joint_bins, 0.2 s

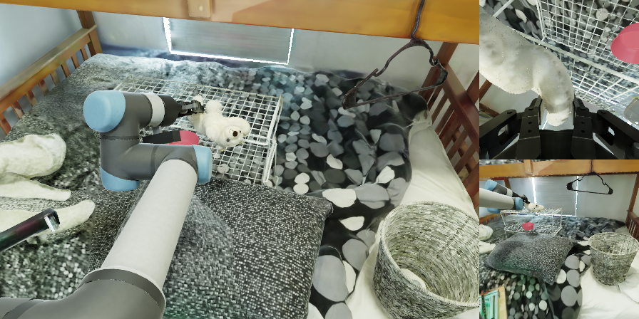R joints -123 -71 88 -163 -115 166, 653 -384 449, 40 -76 -52, 64 63 -43, 32. Camera 10 -155 938, 61 -36 -71, -49 -87 1

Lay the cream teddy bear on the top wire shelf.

126 153 94 137 129 131 1
